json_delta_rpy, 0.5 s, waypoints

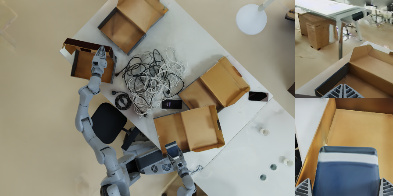R 158 40 125, -9 59 -80, 99 13 -2, 94. L -101 950 355, 33 82 -47, 93 -37 1, 0. Base. Camera 113 486 2033, -1 1 -100, 95 -30 -2

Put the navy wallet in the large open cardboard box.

{"right": {"position": {"x": -16.0, "y": 43.3, "z": -35.0}, "rotation": {"roll": 0.3, "pitch": -0.5, "yaw": 6.9}, "grip": 0.58}, "left": {"position": {"x": -25.8, "y": -63.1, "z": -32.9}, "rotation": {"roll": -1.7, "pitch": 1.3, "yaw": -1.7}}}
